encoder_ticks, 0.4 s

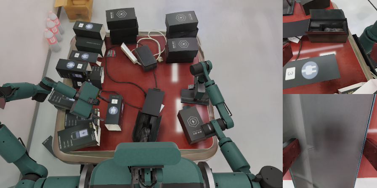R joints 163 -101 73 33 14 -103 116, 548 -320 23, -6 2 -100, 99 -12 -6, 68. L joints -60 67 90 -114 -32 -57 -40, 359 186 247, -20 -74 -64, -96 27 0, 86. Camera -38 11 1183, 46 0 -89, -2 -100 -1
3899,900,2881,2428,2203,874,3370,68,1362,2816,3077,748,1686,1398,1593,86

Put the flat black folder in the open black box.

3900,901,2882,2427,2205,875,3371,53,1362,2816,3077,748,1686,1398,1593,86
